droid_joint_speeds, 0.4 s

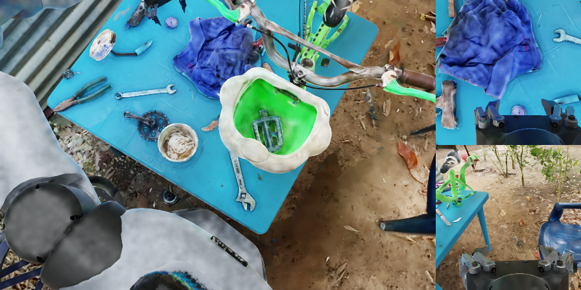R joints -132 51 109 121 52 -34 -56, 293 -450 314, 75 32 -58, 38 -93 -2, 90. L joints 147 22 -98 -71 -3 -21 64, 511 483 129, 9 -9 -99, -91 40 -12, 73. Camera 114 22 1036, 20 15 -97, 61 -80 0

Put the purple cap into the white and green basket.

[0.00, 0.00, 0.00, 0.00, 0.00, 0.00, 0.00, 0.00, 0.26, 0.40, 0.10, 0.39, 0.40, 0.18, -0.21, 0.19]
